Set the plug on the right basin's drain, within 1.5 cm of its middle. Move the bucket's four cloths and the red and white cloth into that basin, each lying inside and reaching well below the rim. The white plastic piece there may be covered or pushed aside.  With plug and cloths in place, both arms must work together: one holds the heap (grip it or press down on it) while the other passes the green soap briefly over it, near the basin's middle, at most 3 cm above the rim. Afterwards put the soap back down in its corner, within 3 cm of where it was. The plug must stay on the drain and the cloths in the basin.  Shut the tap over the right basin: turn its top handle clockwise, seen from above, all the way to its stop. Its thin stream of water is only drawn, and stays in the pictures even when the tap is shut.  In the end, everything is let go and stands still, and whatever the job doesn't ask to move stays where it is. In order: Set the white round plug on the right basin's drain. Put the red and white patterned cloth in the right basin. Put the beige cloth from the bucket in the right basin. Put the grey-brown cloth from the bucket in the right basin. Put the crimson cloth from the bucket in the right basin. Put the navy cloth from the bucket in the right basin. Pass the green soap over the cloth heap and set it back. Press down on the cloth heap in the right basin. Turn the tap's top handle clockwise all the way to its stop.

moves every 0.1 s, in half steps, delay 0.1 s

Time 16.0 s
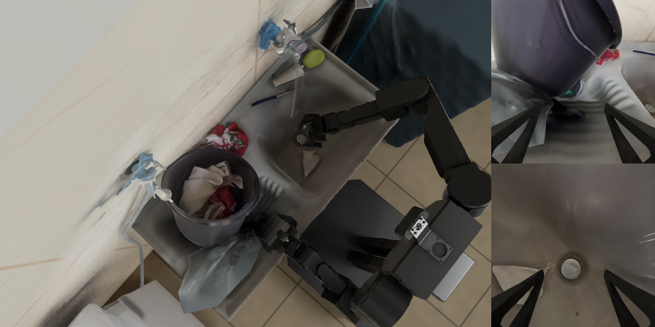C580 R555883348446584493488500599094e636792363 L515838254426534558562501578099e592862174

R457384479500496504500
R443386482500496504500
R436390481500496504500
R430394481502496505500
R428394471499494506500
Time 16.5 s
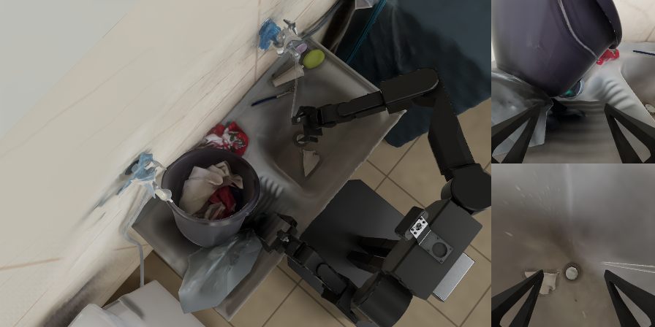C580 R544859346446584494489501599094e634779364 L515838254426534558562501578099e592862174

R427396473499494506500
R427398482502496505500
R416406483504496506500
R409414484501496507500
R413436484501496507500
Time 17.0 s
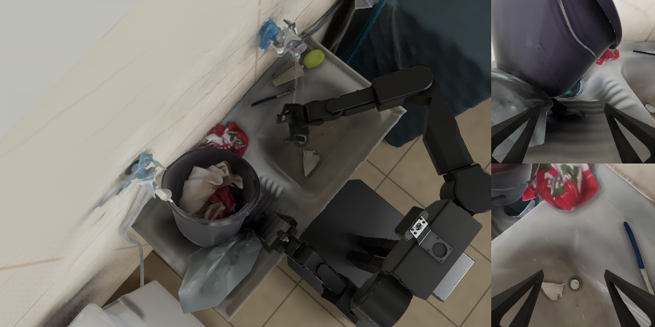C580 R526837340445583490485502599094e624770361 L515838254426534558562501578099e592862174

R419454491503496508500
R427466492502496505500
R424472493501496507500
R421474492500496509500
R427480492501498507500
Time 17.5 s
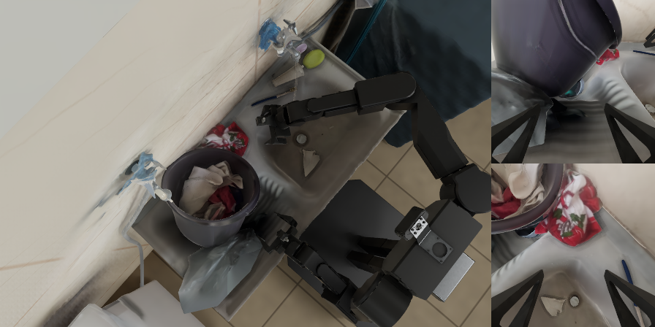C580 R508831336442580487479501598094e610768354 L515838254426534558562501578099e592862174

R451486496
R460488498500498504500
R462490497
R460492498500500504500
R466496488
